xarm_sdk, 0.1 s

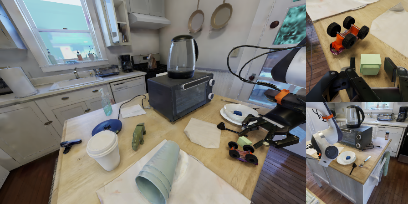R 363 -12 31, 37 75 -54, 89 -45 -2, 51. Camera 381 411 351, 71 -53 -47, -63 -77 -7
arm.set_servo_cartesian([363.4, -12.4, 31.1, -177.8, -57.2, 61.1])
arm.set_gripper_position(491)

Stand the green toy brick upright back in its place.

arm.set_servo_cartesian([367.8, -9.6, 18.3, -180.0, -57.0, 62.6])
